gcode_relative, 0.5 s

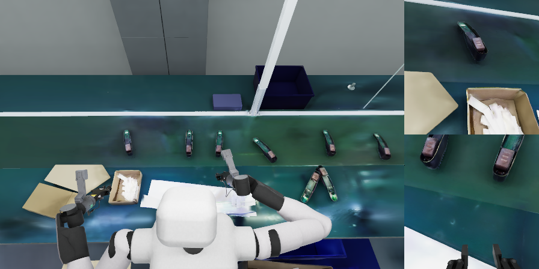R 381 -140 125, 54 24 -81, 26 -96 -11, 32. L 319 448 115, 70 -16 -69, -4 -98 19, 25. Camera -120 -10 1258, 55 -2 -83, -2 -100 2

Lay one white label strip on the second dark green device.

T1 G91 G1 X-77.9 Y-79.1 Z-60.3 A-9.3 B12.6 C-20.8 S32.3
T2 G91 G1 X0.0 Y0.0 Z0.0 A0.0 B0.0 C0.0 S25.8
